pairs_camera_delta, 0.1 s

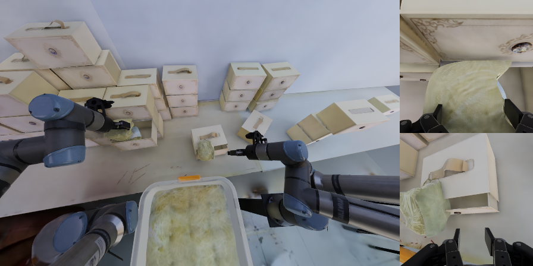R 187 117 653, -53 18 83, 85 8 52, 42. L -426 -18 598, -10 16 98, 98 -13 12, 87. Camera 785, 4 -49 -87

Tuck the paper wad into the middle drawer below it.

R: position x=+0 y=+0 z=+0 grip=+1 | L: position x=+0 y=+2 z=+6 rotation rx=-0.2 ry=+0.1 rz=+0.0 grip=-1
